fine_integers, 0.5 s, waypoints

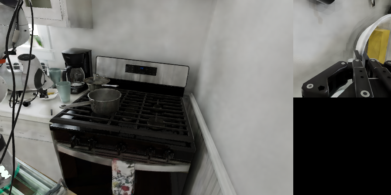R 430 332 69, 36 38 -85, 59 62 52, 7. Camera -118 -605 525, 85 33 -42, 40 -91 9
43020,33215,6860,10578,26403,7416,738

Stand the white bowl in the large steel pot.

41734,32040,13109,9721,27107,7693,7
